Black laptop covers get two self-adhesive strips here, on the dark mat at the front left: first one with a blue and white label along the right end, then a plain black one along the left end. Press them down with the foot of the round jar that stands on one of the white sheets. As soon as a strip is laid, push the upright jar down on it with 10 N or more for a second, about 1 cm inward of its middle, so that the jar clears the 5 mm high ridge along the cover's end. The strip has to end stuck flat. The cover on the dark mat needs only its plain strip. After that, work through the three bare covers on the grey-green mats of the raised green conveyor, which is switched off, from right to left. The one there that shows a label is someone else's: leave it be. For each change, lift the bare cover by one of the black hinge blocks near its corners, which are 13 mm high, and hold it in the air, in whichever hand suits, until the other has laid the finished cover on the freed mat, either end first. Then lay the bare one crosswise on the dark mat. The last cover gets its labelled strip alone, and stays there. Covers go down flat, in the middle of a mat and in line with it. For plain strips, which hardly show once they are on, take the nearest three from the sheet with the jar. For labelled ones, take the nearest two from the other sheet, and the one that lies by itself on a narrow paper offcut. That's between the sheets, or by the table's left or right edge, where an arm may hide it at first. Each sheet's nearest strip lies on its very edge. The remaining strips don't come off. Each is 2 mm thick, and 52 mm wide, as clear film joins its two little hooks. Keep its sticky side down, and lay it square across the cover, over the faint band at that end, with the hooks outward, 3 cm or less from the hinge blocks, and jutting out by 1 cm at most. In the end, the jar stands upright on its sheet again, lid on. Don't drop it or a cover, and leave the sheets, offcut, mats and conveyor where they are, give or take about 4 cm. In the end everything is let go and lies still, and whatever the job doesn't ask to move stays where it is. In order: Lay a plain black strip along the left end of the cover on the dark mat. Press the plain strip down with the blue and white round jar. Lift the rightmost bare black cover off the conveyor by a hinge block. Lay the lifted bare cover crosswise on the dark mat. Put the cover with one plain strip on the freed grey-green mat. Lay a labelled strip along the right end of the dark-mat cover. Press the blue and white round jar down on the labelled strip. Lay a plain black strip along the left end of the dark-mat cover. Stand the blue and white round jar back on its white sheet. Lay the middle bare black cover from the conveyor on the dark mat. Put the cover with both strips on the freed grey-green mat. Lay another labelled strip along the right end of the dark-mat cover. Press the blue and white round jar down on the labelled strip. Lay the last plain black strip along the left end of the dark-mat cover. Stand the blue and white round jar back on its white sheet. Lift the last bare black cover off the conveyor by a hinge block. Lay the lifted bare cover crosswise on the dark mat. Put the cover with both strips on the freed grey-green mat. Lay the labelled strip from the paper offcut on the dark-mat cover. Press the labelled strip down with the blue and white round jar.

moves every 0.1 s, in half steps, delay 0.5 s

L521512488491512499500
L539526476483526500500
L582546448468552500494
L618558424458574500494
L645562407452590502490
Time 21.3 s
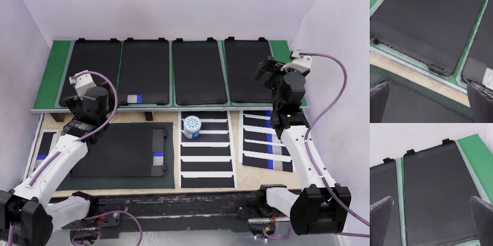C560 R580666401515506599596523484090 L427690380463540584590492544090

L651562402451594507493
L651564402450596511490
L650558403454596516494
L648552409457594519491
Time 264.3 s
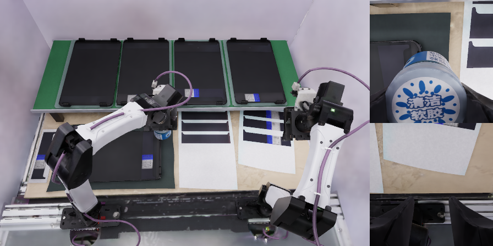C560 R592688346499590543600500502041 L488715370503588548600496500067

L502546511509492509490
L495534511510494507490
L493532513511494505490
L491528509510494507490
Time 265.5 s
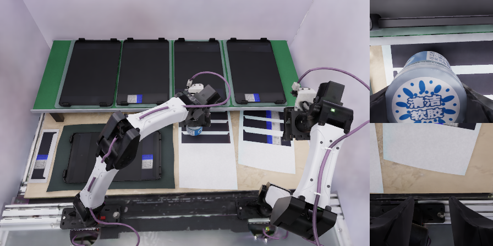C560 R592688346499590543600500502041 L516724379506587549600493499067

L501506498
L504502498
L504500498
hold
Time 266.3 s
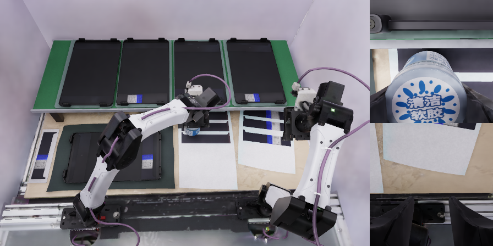C560 R592688346499590543600500502041 L514727380501586551600497502067

L498508499
L498512499497500500490
L498518496496502502490
L498520496495502504490
L498520496495502504490
L498518496
L500510497496500502524
L500504497499500502524
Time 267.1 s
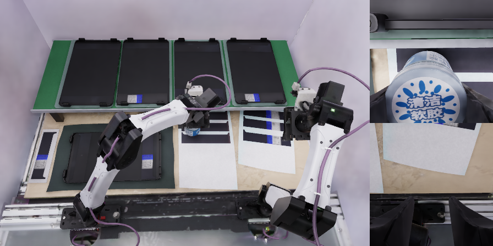C560 R592688346499590543600500502041 L514728380501586551600497502067

L500502497499500502523
hold
hold
hold
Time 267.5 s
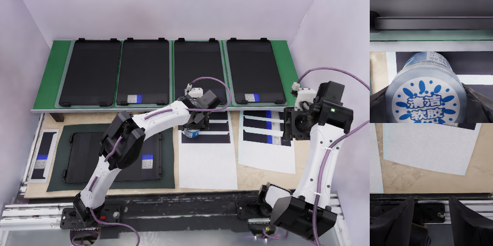C560 R592688346499590543600500502041 L514731379499587550600499502067

hold
hold
hold
hold
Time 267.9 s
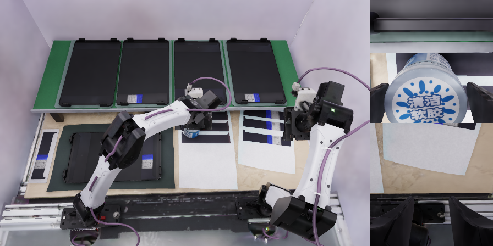C560 R592688346499590543600500502041 L514731379499586550600500502090

hold
hold
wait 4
L501496496
L500492493
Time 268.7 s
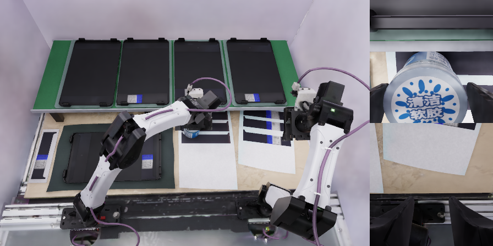C560 R592688346499590543600500502041 L514731379499587550600500502090

L500482483
L501474474
L500456466
L498440462
L495412459
L491388461505498493500
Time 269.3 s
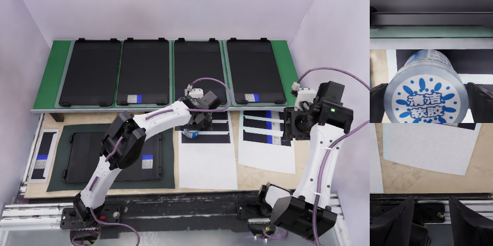C560 R592688346499590543600500502041 L514731378498587549600501502090

L462378468500482493494
L432382471495468494494
L385400489486442492480
L349418505479424492484
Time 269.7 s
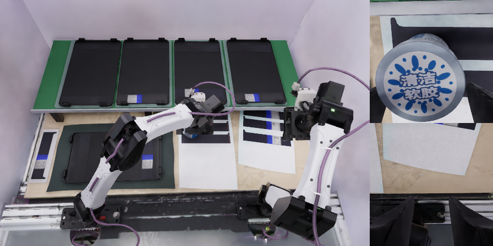C560 R592688346499590543600500502041 L515731373497588547600503501090

L321432527477410488472
L312436536477406484482
L321438534479408478472
L331438527483410473484
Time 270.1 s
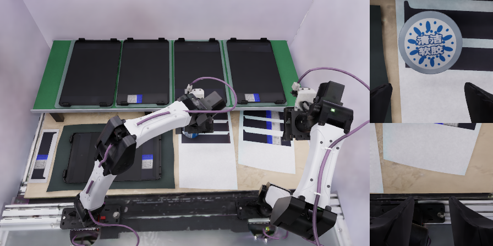C560 R592688346499590543600500502041 L511715367496589545600500510080

L337448529487412471489
L340456531490412469500
L340466535494412467500
L340472538499412467500
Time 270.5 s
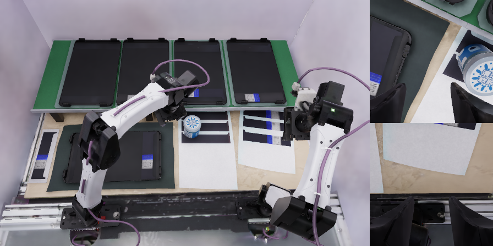C560 R592688346499590543600500502041 L484708376482593531585499553048

L344480536502416470500
L351486534504422473500
L386492522505440479500
L418496515504458483500
